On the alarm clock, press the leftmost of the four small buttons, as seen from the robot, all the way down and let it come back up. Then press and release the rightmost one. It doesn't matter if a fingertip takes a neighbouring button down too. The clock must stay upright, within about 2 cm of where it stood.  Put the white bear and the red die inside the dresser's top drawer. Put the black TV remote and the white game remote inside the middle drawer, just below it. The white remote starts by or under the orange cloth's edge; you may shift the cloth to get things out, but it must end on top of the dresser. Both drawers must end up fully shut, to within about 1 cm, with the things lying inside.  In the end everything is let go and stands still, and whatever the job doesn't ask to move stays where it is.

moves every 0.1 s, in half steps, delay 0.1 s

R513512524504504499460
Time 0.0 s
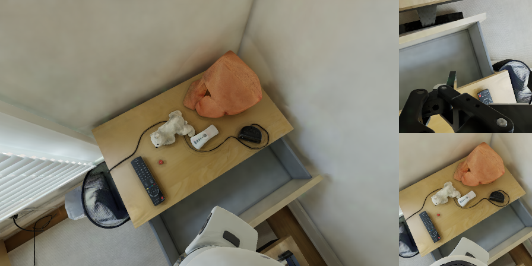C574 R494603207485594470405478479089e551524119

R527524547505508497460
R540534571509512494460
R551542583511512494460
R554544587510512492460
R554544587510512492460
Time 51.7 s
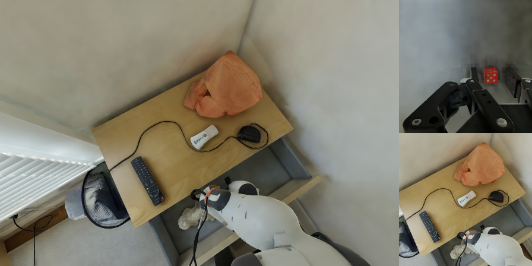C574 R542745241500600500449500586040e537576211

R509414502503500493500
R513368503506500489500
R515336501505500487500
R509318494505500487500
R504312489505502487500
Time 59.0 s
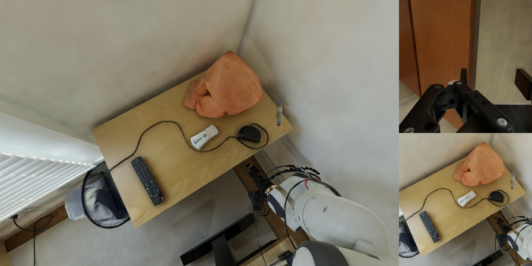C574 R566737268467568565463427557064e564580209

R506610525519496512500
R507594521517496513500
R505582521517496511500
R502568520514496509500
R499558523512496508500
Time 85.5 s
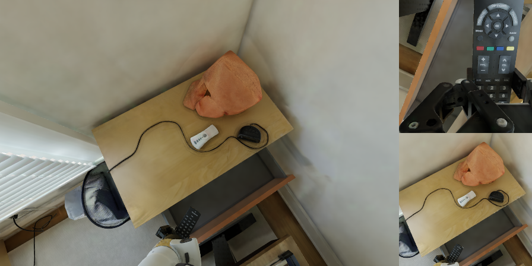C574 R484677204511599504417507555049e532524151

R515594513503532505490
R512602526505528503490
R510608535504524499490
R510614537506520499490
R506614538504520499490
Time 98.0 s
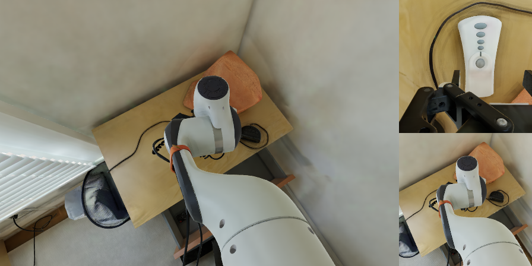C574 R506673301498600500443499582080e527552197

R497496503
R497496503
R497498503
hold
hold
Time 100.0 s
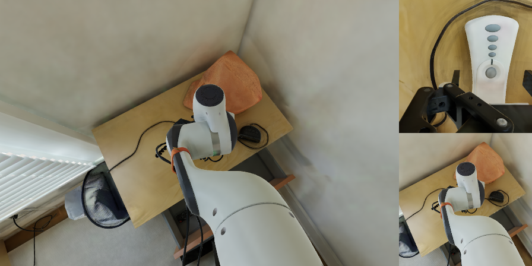C574 R507682300501600498442502582080e525556199

R500522498
R500520498
R500516500
R500510500
R500506500
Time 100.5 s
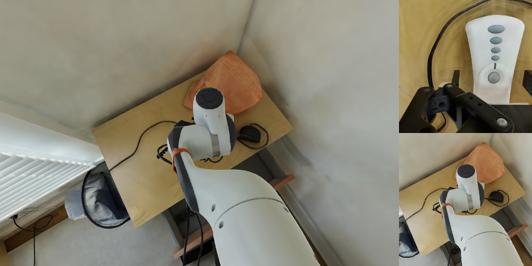C574 R507685299501600498442502582080e525558200

hold
hold
hold
R499502496
R499500494
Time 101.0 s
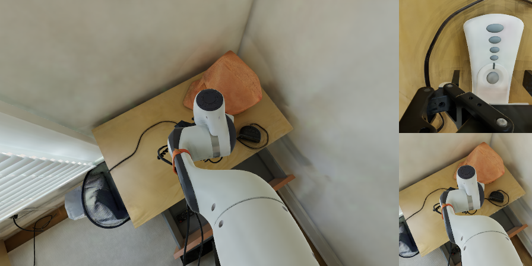C574 R507686300501600500442501582080e525558200

R499496496
R499494496
R499494496
R499494496
R499494496500498502460
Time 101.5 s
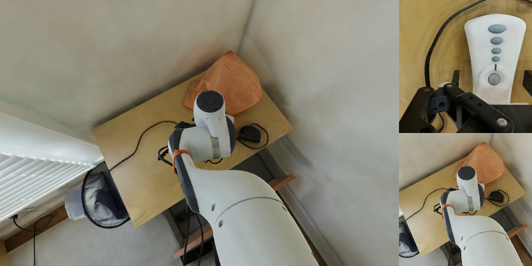C574 R507687300501600500442500582080e525558200

R499494496500498502460
R500496498500500500460
R500498498500500500460
R500500498500500500460
R500500500500500500460
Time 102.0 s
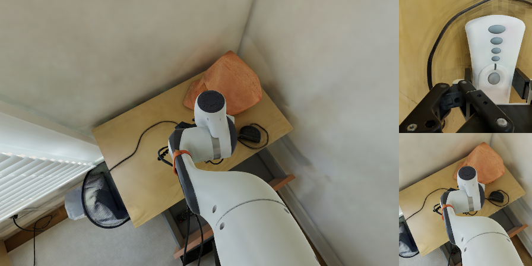C574 R507686299500600500442500581055e525557200

R498500500500500500460
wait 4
R503462495
R506422489
R519410463
R531412436496502501490
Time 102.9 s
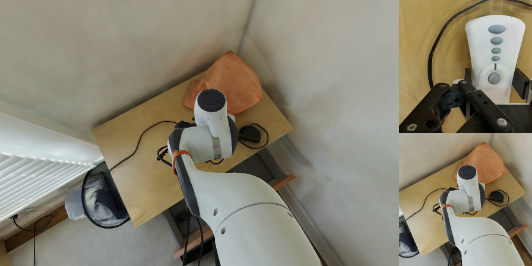C574 R507682300500600501442499581055e526555198

R541426415
R548452402
R551470395
R551484395
R550488399
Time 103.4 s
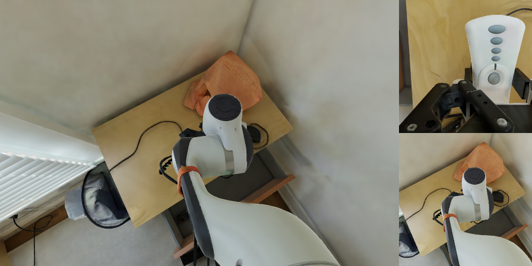C574 R513671287500600499442500582055e529542187

R548488402502502500490
R547486404
R547482406
R547482406
R548480410
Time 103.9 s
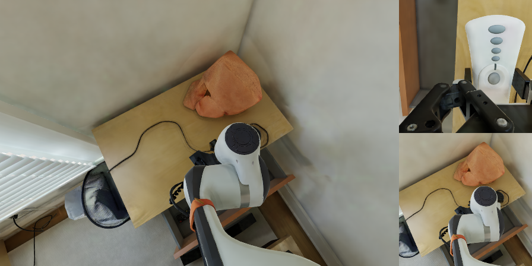C574 R522671269500600498443501582055e532534176

R548480410504502501490
R546480412
R546480412
R545490415
R543502417504502499490
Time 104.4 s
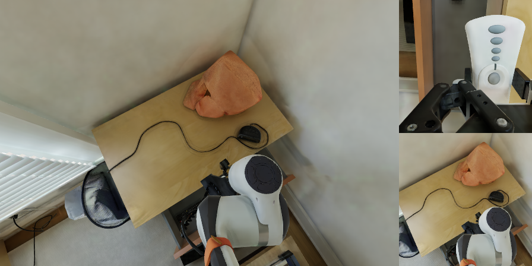C574 R530670251500600498444501583055e536528164

R544512421
R537534437
R531552452504502499490
R525568464
R517582484
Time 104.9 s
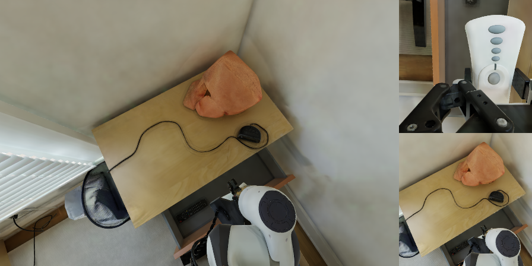C574 R536677236500600499445500584055e538526159

R510592500
R505600513500502498490
R500608520
R497612523
R498612529500502500490
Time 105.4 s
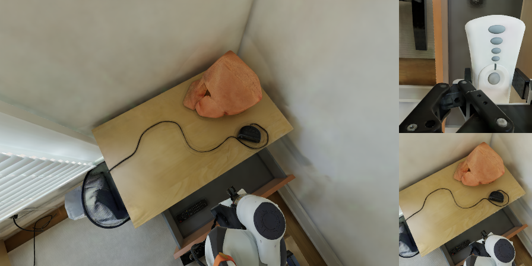C574 R537692230500600500446500584055e536531171

R499614531
R499616533
R497616531500502500490
R494618530
R492620530500504502490
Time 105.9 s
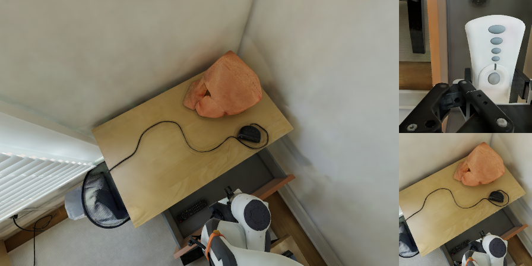C574 R537709230500600500447501585055e535543188

R492622528
R494622528
R496624528
R495624526
R495626526
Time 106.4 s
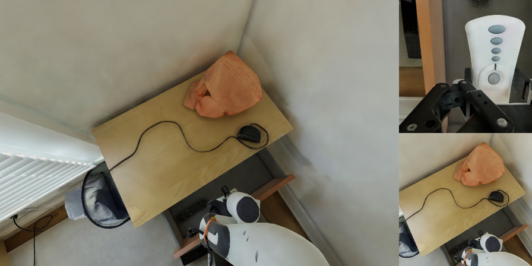C574 R536727230500600499448501585055e536559202

R495626526
R495628526
R497628523
R497628523
R496628521
